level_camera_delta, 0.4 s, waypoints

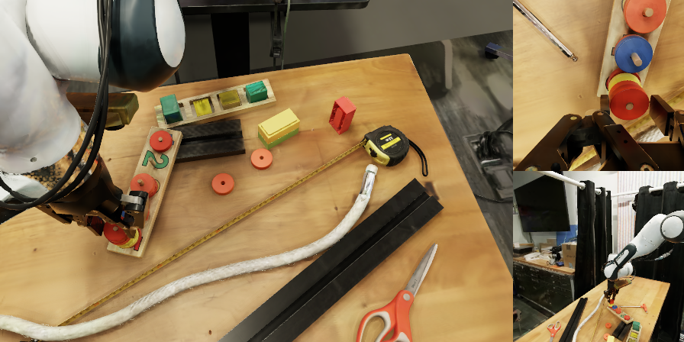R -195 532 184, 5 100 -7, 100 -5 -8, 40. Camera 601, 0 89 46, 100 0 0

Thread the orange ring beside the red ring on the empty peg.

R499492500500500500510
